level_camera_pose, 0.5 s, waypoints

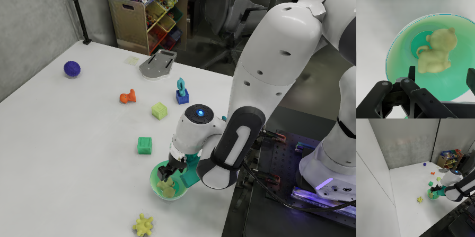R -19 776 403, -21 98 2, -79 -16 -59, 68. Camera 889, 0 76 65, 100 0 0
R495694351479598502421484441068

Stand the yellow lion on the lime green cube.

R490716351480598500421484441068
